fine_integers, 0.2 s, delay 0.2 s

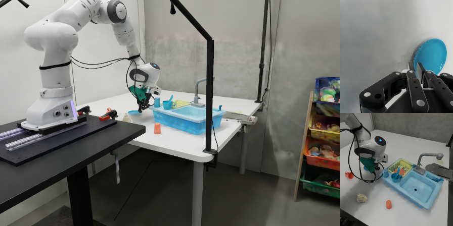R 626 40 35, 11 44 -89, 25 85 45, 12. Camera -643 -901 468, 84 47 -28, 49 -87 0
62609,3976,3461,4280,29756,7143,1216

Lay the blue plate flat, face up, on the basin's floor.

62822,4050,3836,4043,29549,7338,1198
